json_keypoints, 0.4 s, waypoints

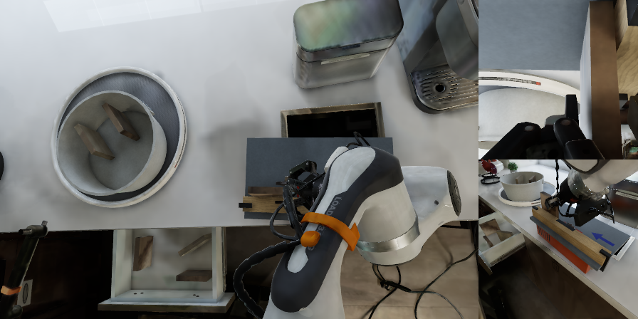R 508 -152 164, -1 76 -66, -100 -3 -1, 40. Camera 456 -173 881, 17 17 -97, 9 -98 -16
{"arm": {"points": [509.4, -242.2, 243.0, 538.3, -150.8, 164.8, 478.0, -152.4, 163.9]}}

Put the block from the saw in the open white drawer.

{"arm": {"points": [516.2, -254.8, 236.2, 538.6, -155.9, 166.2, 482.8, -158.8, 166.5]}}
